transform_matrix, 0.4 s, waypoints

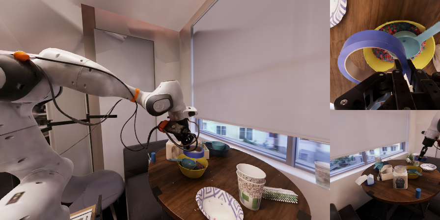R 547 -23 172, 33 9 -94, -28 96 -1, 12. Camera 216 -455 401, 43 90 -7, 90 -44 -2
matrix: -0.902 -0.279 0.330 0.547 -0.264 0.960 0.089 -0.023 -0.341 -0.007 -0.940 0.172; gripper: 0.012

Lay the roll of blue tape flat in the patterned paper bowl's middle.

matrix: -0.890 -0.283 0.359 0.530 -0.261 0.959 0.107 -0.153 -0.374 0.002 -0.927 0.106; gripper: 0.000
